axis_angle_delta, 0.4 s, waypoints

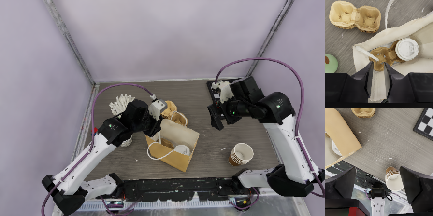R 211 -184 337, 49 30 -82, 53 -85 0, 86. L 216 82 276, 48 -61 -64, -76 -65 5, 22. Camera -138 49 940, 56 1 -83, -2 -100 -3

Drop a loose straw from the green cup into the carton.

right position: 0.0 0.1 0.1; rotation: -0.45 0.25 0.86 0.1; gripper: 8.7
left position: -1.9 2.1 4.0; rotation: -0.30 0.80 -0.52 0.1; gripper: 2.3
